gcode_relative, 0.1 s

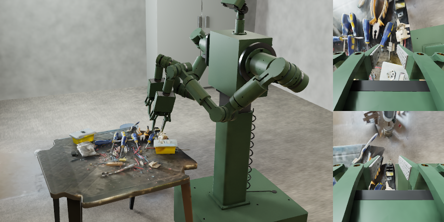R 352 -278 107, 0 -35 -94, -100 0 0, 46. L 399 -77 92, 10 -33 -94, -98 13 -15, 41. Camera 992 1674 860, -32 -88 -34, -94 34 0

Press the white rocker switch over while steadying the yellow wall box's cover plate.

T1 G91 G1 X0.0 Y0.0 Z0.0 A0.0 B0.0 C0.0 S47.7
T2 G91 G1 X0.3 Y7.2 Z-2.9 A-0.1 B1.1 C-0.4 S42.1
